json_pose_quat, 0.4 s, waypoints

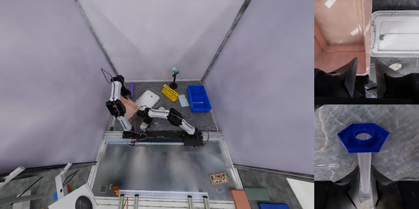R 150 131 22, -14 7 -99, 38 93 1, 19. L 345 348 194, 5 6 -100, 78 -62 0, 33. Camera -164 12 955, 49 4 -87, 1 -100 -4
{"right": {"position": [0.150, 0.131, 0.022], "rotation": [0.073, -0.192, -0.978, -0.020], "gripper": 0.019}, "left": {"position": [0.345, 0.348, 0.194], "rotation": [0.017, -0.900, -0.433, -0.038], "gripper": 0.033}}

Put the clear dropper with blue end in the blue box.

{"right": {"position": [0.151, 0.128, 0.048], "rotation": [0.074, -0.192, -0.978, -0.018], "gripper": 0.000}, "left": {"gripper": 0.032}}
